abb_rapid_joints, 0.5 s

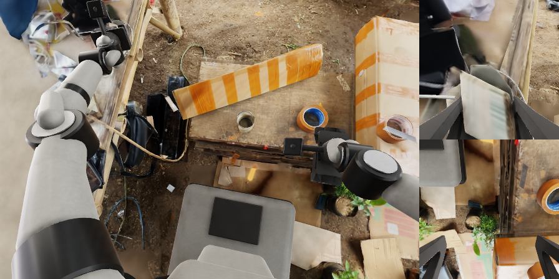R joints -53 73 -75 -142 -8 58 -57, 305 -179 293, 1 -1 -100, 100 1 1, 89. L joints -57 37 -69 -33 94 1 0, 619 487 304, 81 25 -54, 30 -95 0, 47. Camera 162 28 919, 23 14 -96, 19 -98 -10
T_ROB_R: MoveAbsJ [-53.3,73.5,-74.7,-141.7,-7.6,57.6,-56.6], vmax, fine, tool0;
T_ROB_R: g_MoveTo 89.2;
T_ROB_L: MoveAbsJ [-57.2,36.8,-69.0,-32.7,93.8,1.5,-0.2], vmax, fine, tool0;
T_ROB_L: g_MoveTo 47.3;

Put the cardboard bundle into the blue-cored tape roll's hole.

T_ROB_R: g_MoveTo 55.6;
T_ROB_L: MoveAbsJ [-60.2,44.6,-76.1,-46.4,99.7,-0.6,5.4], vmax, fine, tool0;
T_ROB_L: g_MoveTo 2.7;
